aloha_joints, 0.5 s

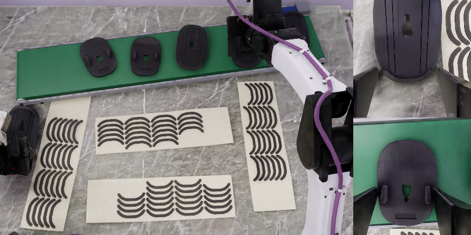R joints 11 132 105 -21 2 2, 570 -200 54, 66 9 -74, 13 -99 0, 79. L joints 32 70 18 7 29 28, 263 384 22, 77 -10 -62, -14 -99 0, 85. Camera 2 -5 863, 39 -1 -92, 3 -100 2
[0.555, 1.229, 0.306, 0.114, 0.514, 0.484, 0.99, 0.190, 2.305, 1.831, -0.371, 0.039, 0.039, 0.92]

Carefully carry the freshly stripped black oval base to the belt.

[0.548, 1.236, 0.310, 0.124, 0.514, 0.476, 1.00, 0.189, 2.308, 1.836, -0.378, 0.041, 0.043, 0.57]
